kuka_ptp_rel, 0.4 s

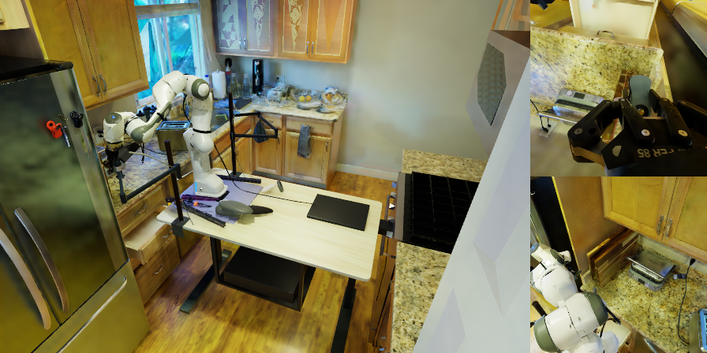R joints 59 -15 9 -133 -28 118 73, 270 402 292, 42 -14 -90, -8 98 -19, 32. Camera -1023 1468 1090, 32 -80 -50, -93 -38 0

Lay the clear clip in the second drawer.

PTP_REL {A1 -0.84, A2 4.99, A3 -0.77, A4 -1.40, A5 0.16, A6 4.52, A7 1.04}
GRIP(0.1)
